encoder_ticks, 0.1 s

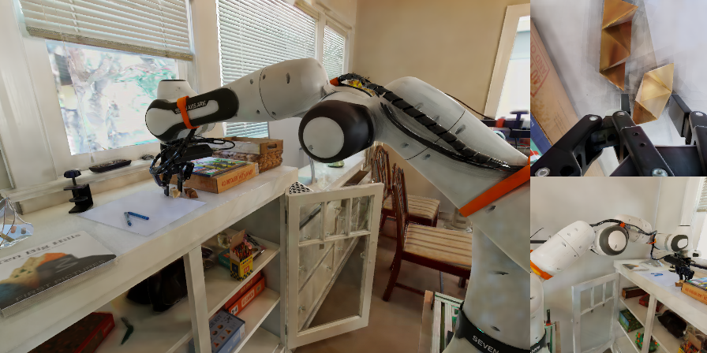R joints 11 50 -13 -52 7 115 10, 834 51 16, 24 -3 -97, 15 99 1, 41. Camera 125 526 294, 56 -78 -29, -82 -57 -2
2175,2612,1901,1456,2128,3360,2164,41

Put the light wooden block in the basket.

2175,2612,1901,1457,2128,3360,2164,2
